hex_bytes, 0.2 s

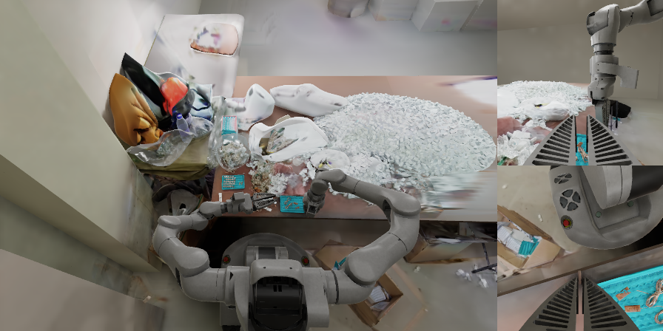R 284 1281 568, 0 100 -1, -94 1 34, 7. L 93 1169 603, 98 0 19, 19 0 -98, 16. Camera 1296, -2 82 57, 100 3 0

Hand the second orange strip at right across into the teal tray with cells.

7F5809800800800800EC8800800800800800800DCB
